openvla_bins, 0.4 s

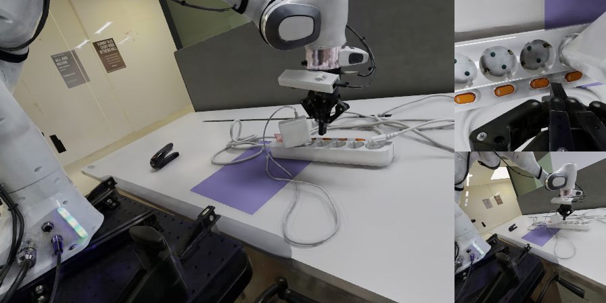R 255 -58 711, 16 85 50, -64 -30 70, 0. Camera 348, -31 -88 -36

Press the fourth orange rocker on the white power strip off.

130 134 131 128 128 128 0
